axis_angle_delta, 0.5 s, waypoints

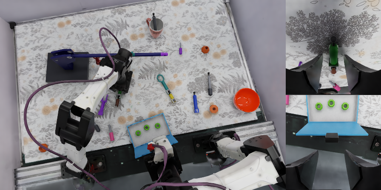R 5 -31 198, 55 11 -83, 18 -98 -1, 51. L 319 87 15, 1 0 -100, -38 -93 0, 42. Camera 116 9 883, 18 -3 -98, -18 -98 0

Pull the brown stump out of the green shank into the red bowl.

right rotation: -0.19 0.54 0.82 0.1; gripper: 5.2
left position: -0.3 0.3 -0.1; rotation: 0.89 0.39 -0.23 0.5; gripper: 0.0
